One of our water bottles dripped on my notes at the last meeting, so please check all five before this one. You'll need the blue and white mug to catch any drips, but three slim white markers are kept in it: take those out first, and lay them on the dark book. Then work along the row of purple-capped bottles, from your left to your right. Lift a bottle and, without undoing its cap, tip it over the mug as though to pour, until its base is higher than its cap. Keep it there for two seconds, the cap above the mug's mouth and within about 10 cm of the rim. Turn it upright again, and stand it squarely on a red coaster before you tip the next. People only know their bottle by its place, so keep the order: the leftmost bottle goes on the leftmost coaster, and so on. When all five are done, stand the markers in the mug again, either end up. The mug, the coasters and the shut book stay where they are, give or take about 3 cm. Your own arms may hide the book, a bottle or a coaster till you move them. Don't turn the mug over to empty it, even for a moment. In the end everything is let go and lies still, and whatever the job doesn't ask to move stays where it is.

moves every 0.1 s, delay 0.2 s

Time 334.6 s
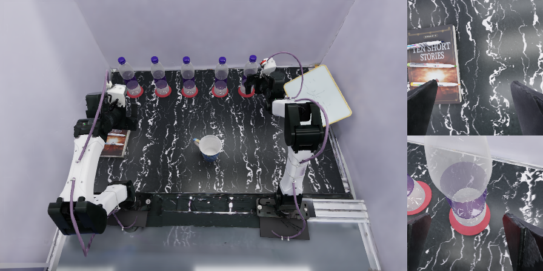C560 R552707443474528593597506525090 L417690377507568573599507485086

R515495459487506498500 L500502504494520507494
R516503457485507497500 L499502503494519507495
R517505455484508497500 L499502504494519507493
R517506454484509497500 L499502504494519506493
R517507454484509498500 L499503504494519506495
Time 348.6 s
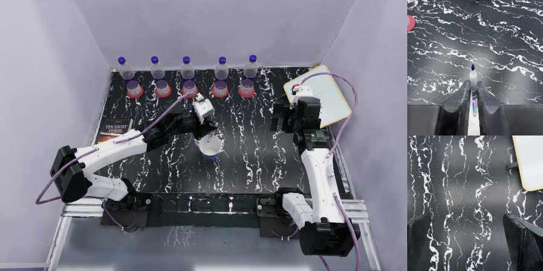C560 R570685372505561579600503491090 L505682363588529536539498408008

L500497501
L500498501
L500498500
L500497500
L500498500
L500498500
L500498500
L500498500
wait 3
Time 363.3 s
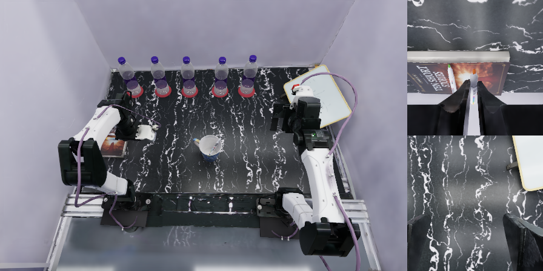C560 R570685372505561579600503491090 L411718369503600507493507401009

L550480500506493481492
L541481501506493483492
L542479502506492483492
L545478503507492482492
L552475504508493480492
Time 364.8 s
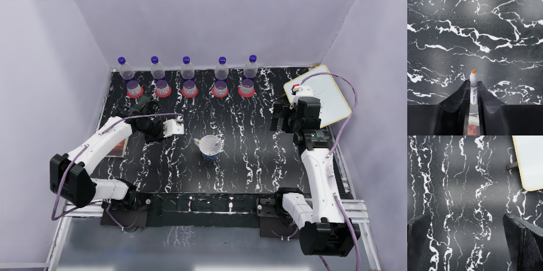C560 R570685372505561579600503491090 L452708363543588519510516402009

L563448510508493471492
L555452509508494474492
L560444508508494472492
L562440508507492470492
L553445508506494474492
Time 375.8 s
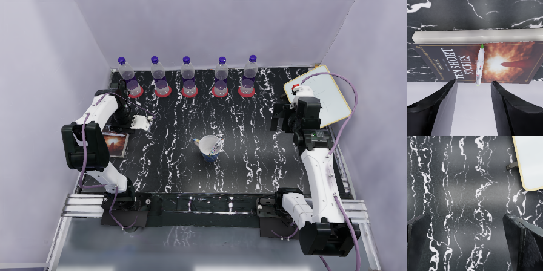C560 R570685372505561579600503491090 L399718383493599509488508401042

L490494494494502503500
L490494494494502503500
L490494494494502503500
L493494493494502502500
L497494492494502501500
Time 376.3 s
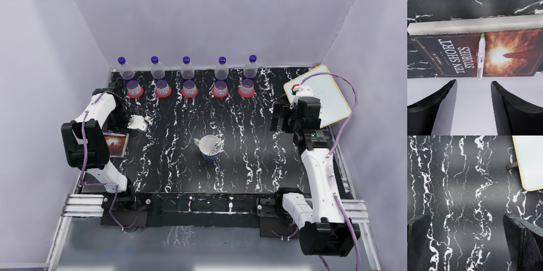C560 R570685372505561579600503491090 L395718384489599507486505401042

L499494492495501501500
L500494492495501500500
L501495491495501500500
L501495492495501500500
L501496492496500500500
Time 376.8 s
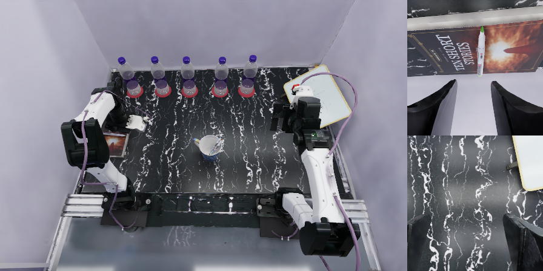C560 R570685372505561579600503491090 L394718384488599506485504401042

L501497493496500500500
L501499494497500500500
L501500496
hold
hold
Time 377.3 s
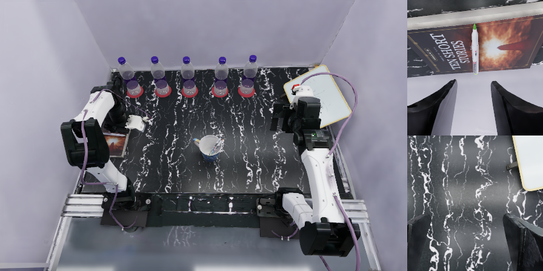C560 R570685372505561579600503491090 L394717382488599502485500401042

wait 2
L500507500500499500493
L501513500500499500493
L502522500500499500489
L502529499500499500494
L502528500
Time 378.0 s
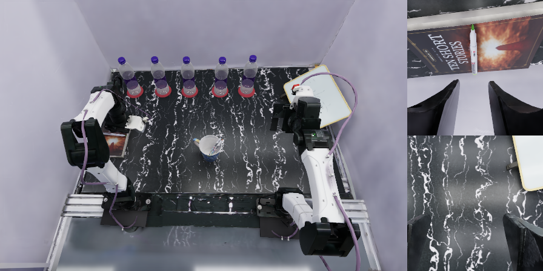C560 R570685372505561579600503491090 L394718382488599502485500401034

L502525502
L502520504
L502519503
L502514502
L502513501
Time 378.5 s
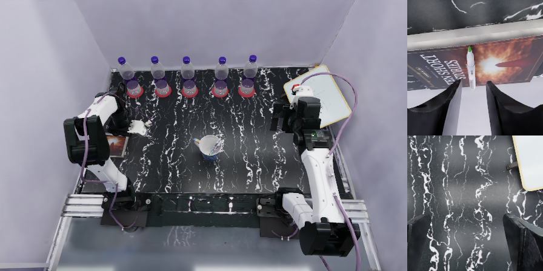C560 R570685372505561579600503491090 L394726381488599501485499401030

L501513501
L501515500
L501516499
L501515499
L501512499
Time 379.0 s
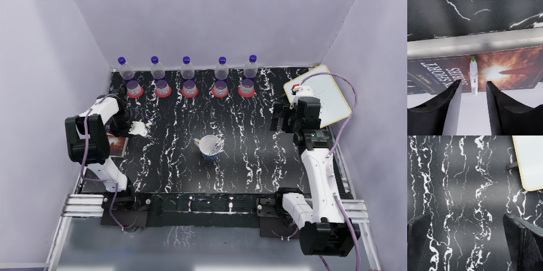C560 R570685372505561579600503491090 L394729382488599501485499401030

L501509499
L501507499
L501506498
L501507497
L501507497
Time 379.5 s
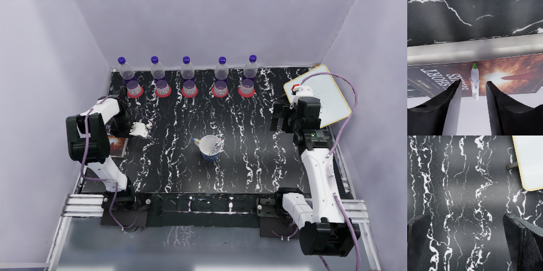C560 R570685372505561579600503491090 L394731382488599502485500401030

L501505497
L501503499
hold
hold
hold
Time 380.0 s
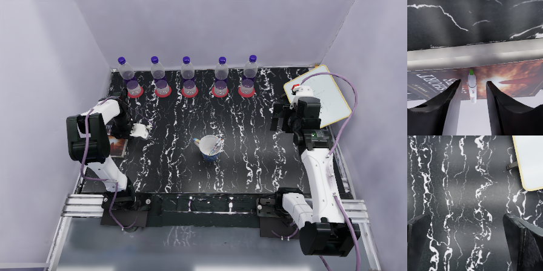C560 R570685372505561579600503491090 L394732382488599502486500401030

hold
L501500500500501500470
L501500500500501500470
L501500500500501500481
L500499500500500500492
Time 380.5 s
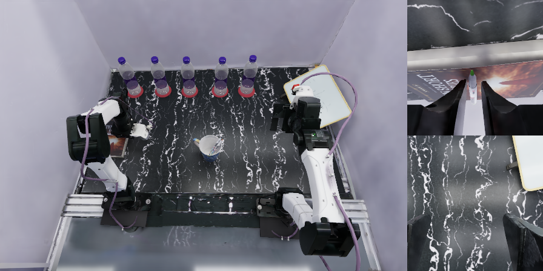C560 R570685372505561579600503491090 L394732382488599502486500401009

L500499500500500499492
L500499500500500499492
L500485500
L500470500
L517458499502497494492
L534448498504494488492
L548454493505493484492
L553465488503492482492
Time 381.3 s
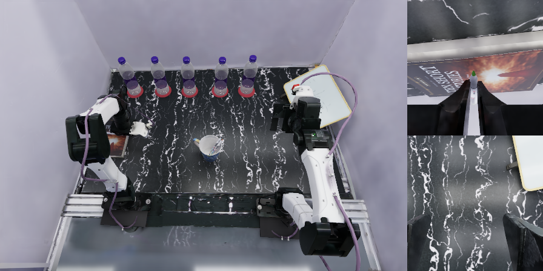C560 R570685372505561579600503491090 L396725382490599503486501401009

L552476485501492482492
L539483489500492486492
L539481493502492485492
L541478495503492485492
L548475495504493483492
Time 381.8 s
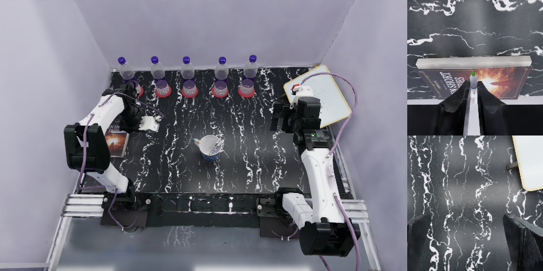C560 R570685372505561579600503491090 L413719378505600503492504400009

L541477497504494485492
L541477497504494484492
L543477496504493483492
L549475496504493481492
L542476498504494483492
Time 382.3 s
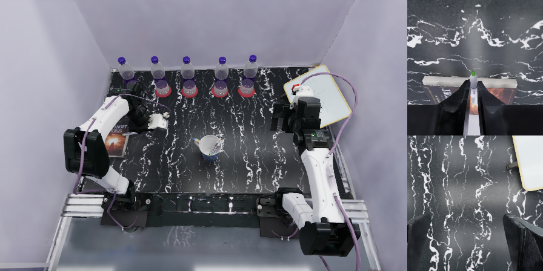C560 R570685372505561579600503491090 L427715375518598506498506400009

L542475499504494482492
L545474502505493481492
L552471502506494479492
L544472504506495481492
L544470504505494480492
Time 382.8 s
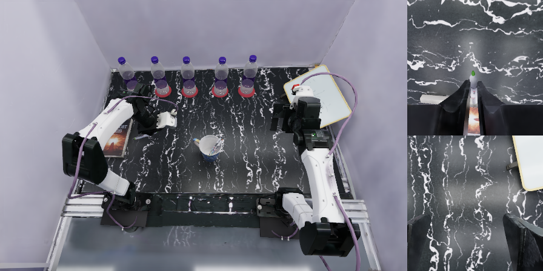C560 R570685372505561579600503491090 L441711371533594507504506400009

L545469504505494479492
L552465503505494477492
L545466504506495480492
L544464504505495479492
L545462504505495478492
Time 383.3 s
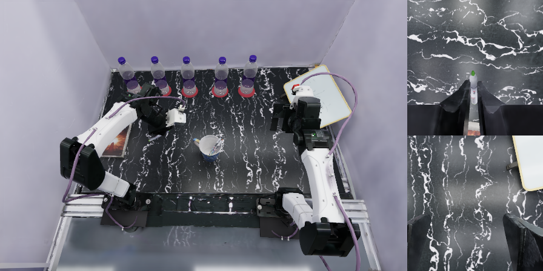C560 R570685372505561579600503491090 L455706369547588510510507401009

L551458504505495476492
L544461504505496479492
L552453503504495476492
L560446502503494473492
L552449503504495476492
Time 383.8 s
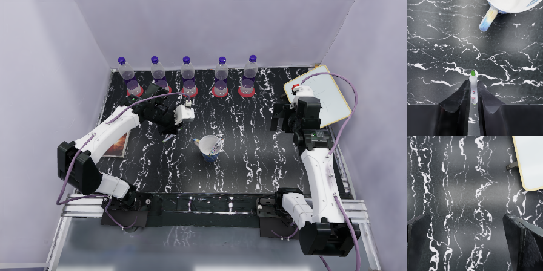C560 R570685372505561579600503491090 L468701367559579514517504401009

L557443502504495474492
L560440501503494472492
L551446502503496476492
L548452501503497478492
L539459504502496481492
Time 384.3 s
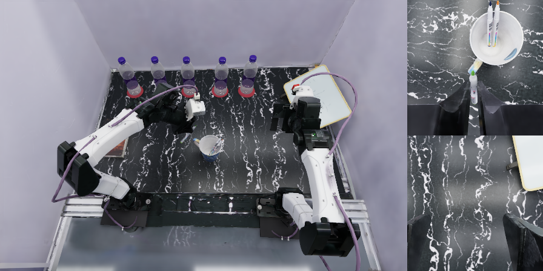C560 R570685372505561579600503491090 L487691364573566515522499402009

L538464503502497483492
L536467503502497484492
L531470506502497486492
L523471509503497488492
L520474508504497489492
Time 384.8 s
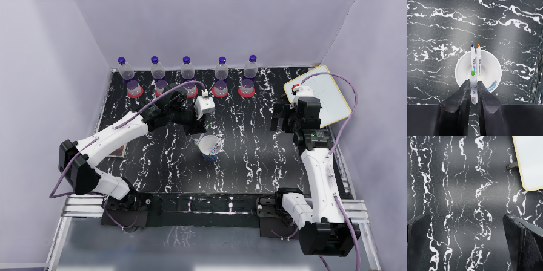C560 R570685372505561579600503491090 L497686361580558515524492403009

L519476508505498490492
L520477507505498490492
L519479506504499491492
L518482506504498492492
L518483506503498492492
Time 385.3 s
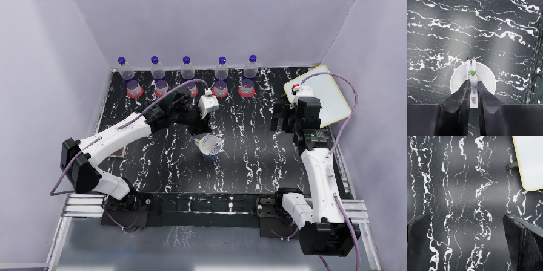C560 R570685372505561579600503491090 L501685361582555516525490404009

L515482507504499492492
L512482508504499492492
L510481508505499493492
L509482508505499493492
L508483508505499493492
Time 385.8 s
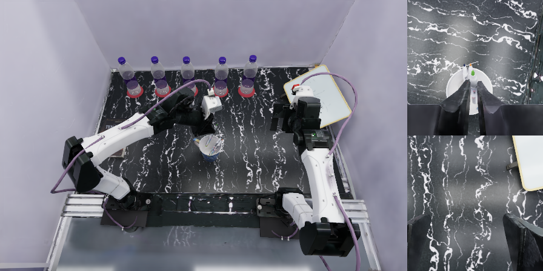C560 R570685372505561579600503491090 L504685360583554516526489404009

L508483507504499494492
L507484506504499494492
L505487505503500496492
L504489504503500497492
L502492502
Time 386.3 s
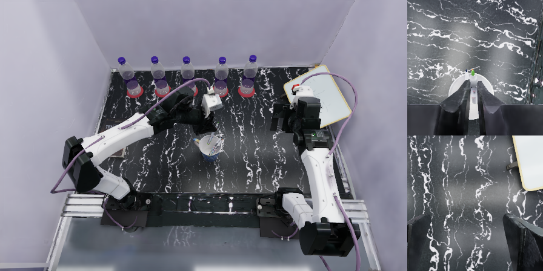C560 R570685372505561579600503491090 L505683361585550518526490404009

L501494501
L500498500
hold
hold
hold
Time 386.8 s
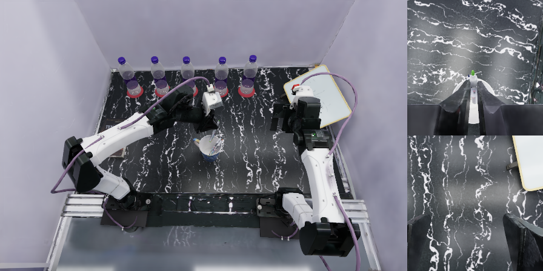C560 R570685372505561579600503491090 L506681362586548519526491404009

hold
L499508499
L498516499
L497531498
L494547497
L494541497
L495533498
L497526501502500497492
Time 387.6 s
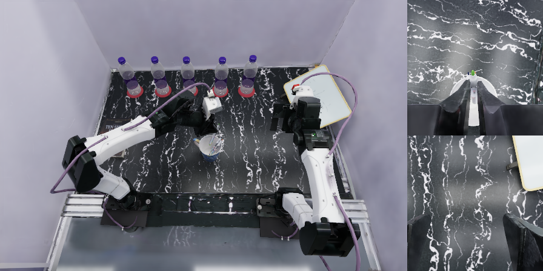C560 R570685372505561579600503491090 L505692361585551518526490404009

L495532500
L494535499
L496523500
L497520500
L497521500
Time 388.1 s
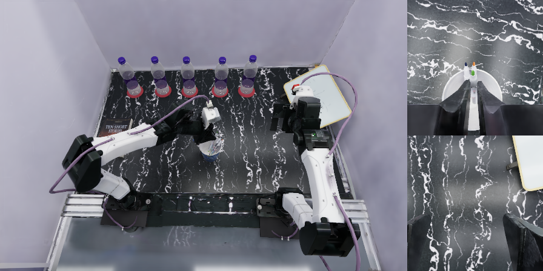C560 R570685372505561579600503491090 L505700361586549518526491404009

L495523499
L494526498
L494524499
L494523498
L494523498
